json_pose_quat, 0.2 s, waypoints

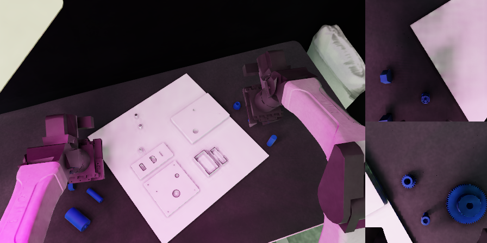R 428 -317 47, 31 -5 -95, -16 -99 0, 37. L 421 174 45, 34 -6 -94, -19 -98 -1, 53. Camera 144 8 757, 45 -15 -88, -31 -95 0
{"right": {"position": [0.428, -0.317, 0.047], "rotation": [0.012, 0.984, -0.079, 0.156], "gripper": 0.037}, "left": {"position": [0.421, 0.174, 0.045], "rotation": [0.013, 0.980, -0.092, 0.174], "gripper": 0.053}}

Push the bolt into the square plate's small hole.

{"right": {"position": [0.436, -0.317, 0.052], "rotation": [0.014, 0.982, -0.075, 0.173], "gripper": 0.036}, "left": {"rotation": [0.012, 0.980, -0.092, 0.174]}}
